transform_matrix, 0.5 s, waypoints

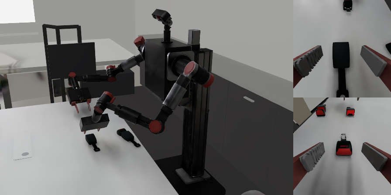R 503 -259 73, -7 81 -58, 100 8 -1, 70. L 525 67 79, 2 -71 -71, -100 -3 1, 70. Base. Camera 832 1664 855, -35 -87 -34, -93 37 0
right matrix: -0.042 0.997 -0.070 0.503 0.575 0.082 0.814 -0.259 0.817 -0.006 -0.576 0.073; gripper: 0.070
left matrix: 0.025 -1.000 0.016 0.525 -0.707 -0.029 -0.707 0.067 0.707 0.006 -0.708 0.079; gripper: 0.070
base: 0.000 0.000 0.000

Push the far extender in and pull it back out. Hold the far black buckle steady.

right matrix: -0.046 0.997 -0.068 0.504 0.575 0.082 0.814 -0.267 0.817 -0.002 -0.577 0.090
left matrix: 0.024 -1.000 0.016 0.526 -0.707 -0.028 -0.706 0.075 0.706 0.005 -0.708 0.096
